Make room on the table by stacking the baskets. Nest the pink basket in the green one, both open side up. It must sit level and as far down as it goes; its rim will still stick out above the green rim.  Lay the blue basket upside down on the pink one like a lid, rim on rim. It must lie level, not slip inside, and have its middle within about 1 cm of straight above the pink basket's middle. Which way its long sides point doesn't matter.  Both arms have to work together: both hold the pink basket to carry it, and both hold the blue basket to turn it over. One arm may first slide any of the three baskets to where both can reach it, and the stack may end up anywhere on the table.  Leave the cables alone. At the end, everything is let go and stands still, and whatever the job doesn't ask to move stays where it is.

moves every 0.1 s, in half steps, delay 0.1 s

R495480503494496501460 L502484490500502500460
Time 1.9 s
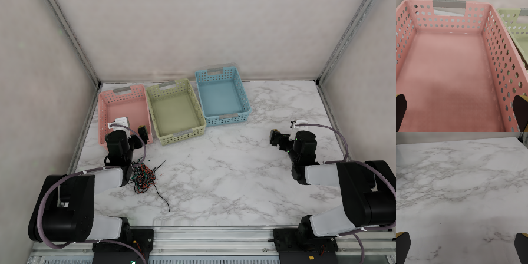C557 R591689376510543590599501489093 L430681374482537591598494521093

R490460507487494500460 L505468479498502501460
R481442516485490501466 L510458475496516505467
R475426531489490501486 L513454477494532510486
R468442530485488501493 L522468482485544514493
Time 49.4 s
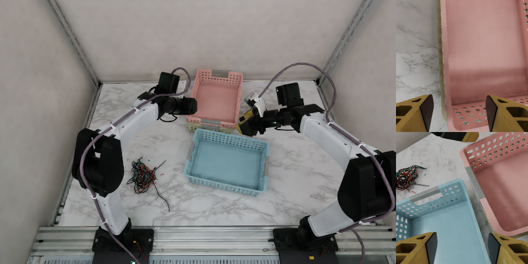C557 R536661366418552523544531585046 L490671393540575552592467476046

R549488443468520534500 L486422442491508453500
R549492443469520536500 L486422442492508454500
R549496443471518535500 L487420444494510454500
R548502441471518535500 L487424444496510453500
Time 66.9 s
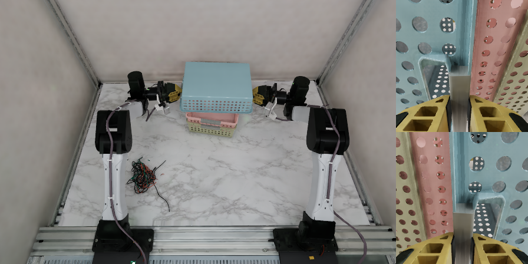C557 R553673413402501517499400499014 L483672415600501508499600501013

R502508495 L501510493
R503508496 L501510493
R502508495 L501510493
R503508496 L499510494
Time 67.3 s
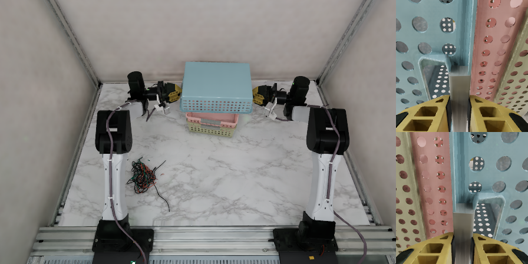C557 R553673413402501517499400498014 L483673415600501508499600502013

R503506496 L499508494
R503504496 L500506496
R503504496 L502506495
R503504496 L500504496
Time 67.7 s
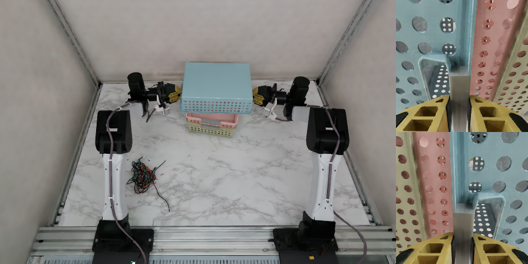C557 R553673412401501517499400498014 L483673415600501508499600502013

R503504496 L500506496
R503504496 L501504497
R503502496 L501504497
R501502497
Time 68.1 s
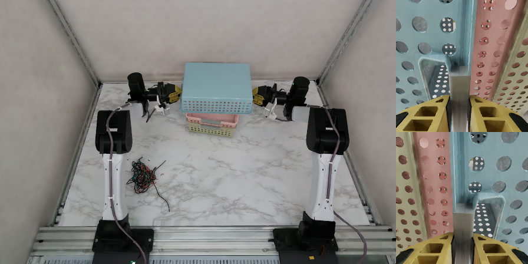C557 R553674412401501517499400498014 L483673415600501509499600502013

hold
hold
hold
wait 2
R501500497500500500518 L499502498500500500518
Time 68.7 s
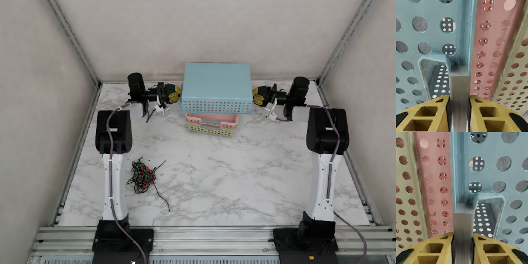C557 R553674412401501517499400499014 L483673415600501509499600501013

R504500498500500500518 L497502499500500500518
R507500501500502500514 L494500501500500500515
R505498506 L491496505
R512496510496508500500 L479498507502496499500
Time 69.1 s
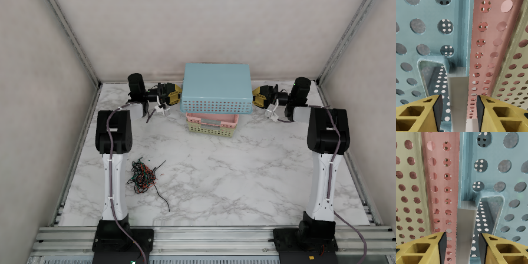C557 R555674412401501516499400496030 L483674414600501509499600500030

R522496511496510500500 L467496510503494501500
R534496514494512501500 L454496515503492501500
R540496516494514501500 L447496516503490501500
R534496514492512502500 L450492517504490500500
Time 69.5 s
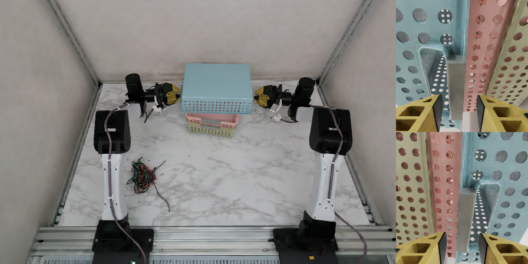C557 R560674413402501519498400495030 L479675416599501511499600498030

R520496512492510502500 L465490511507494501500
R512496510492508502500 L473490509507496501500
R507494510492508502500 L477490507507496501500
R510492511492508502500 L477490507507496501500
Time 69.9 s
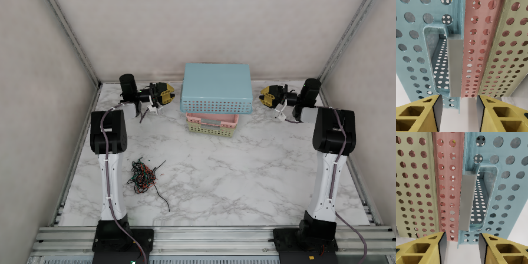C557 R565675413402501522498400495030 L474675417599501515499600498030

R512492510492508502500 L473488509507496501500
R514492511492510502500 L473488509507496501500
R513492511492510502500 L473488509507496501500
R507492510492508502500 L477488507509496500500
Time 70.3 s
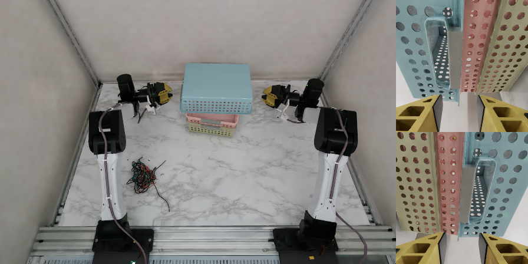C557 R568675414403501524498400495030 L471675418599501517499600497030

R502492508492506502500 L483486506509498500500
R497492508492506502500 L489488505509498500500
R495492507492506502500 L493490504507500501500
R495492507492506502500 L493492504507500501500
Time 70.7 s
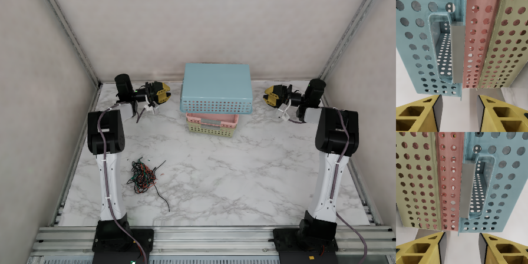C557 R569675414403501525498400495030 L470674418598501518499600499030

R495492507492506502500 L493492504
R495492507494504501500 L493494504
R495490507 L493494504
R495490507 L495494503
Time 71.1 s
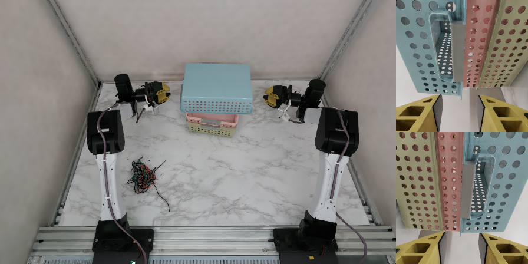C557 R569675414403501525499400498030 L469674418598501518499600499030

R496490506 L498494501
R498490505
R500490504
R499488503
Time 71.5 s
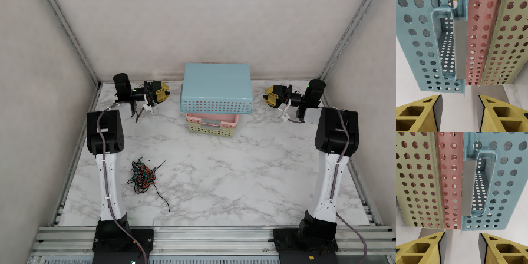C557 R569676415404501527499400499030 L469674419598501519499600501030

R500488500
R500486500
R500486500
R500486500
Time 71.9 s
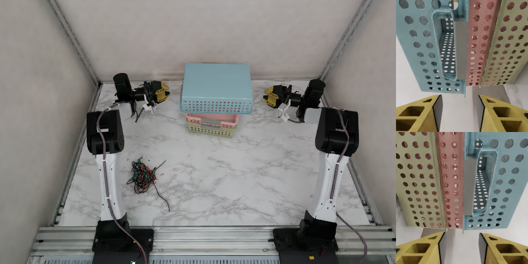C557 R569676415404501527499400500030 L469673419598501518499600502030

R500486500
R500486500
R500486500
R500490500
R500494500
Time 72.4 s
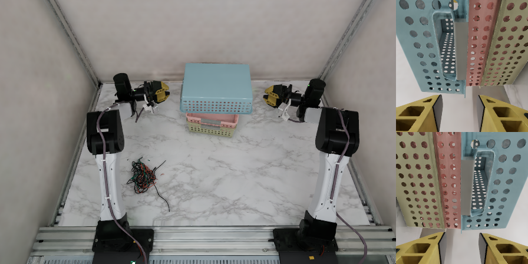C557 R569675415404501527499400500030 L469673419598501518499600502030

hold
hold
hold
hold
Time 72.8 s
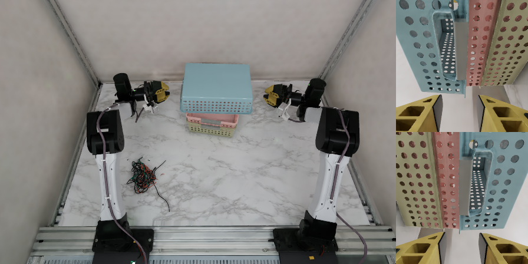C557 R569675415404501527499400499030 L469673419598501518499600502030

hold
hold
hold
hold
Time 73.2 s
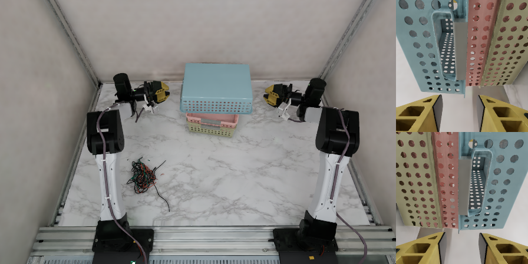C557 R569674415404501527499400499030 L469673419598501518499600501030

hold
hold
hold
hold
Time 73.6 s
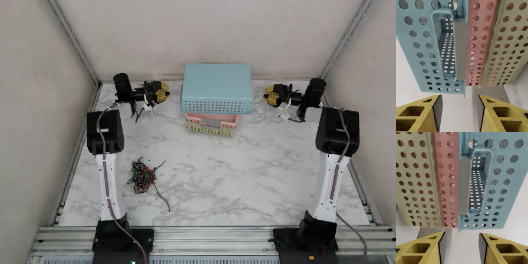C557 R569674415404501527499400499030 L469673419598501518499600501030

hold
hold
hold
hold
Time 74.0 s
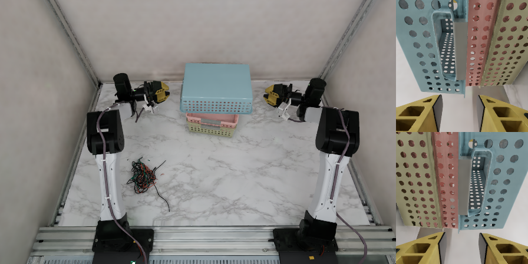C557 R569674415404501527499400499030 L469673419598501518499600501030

done
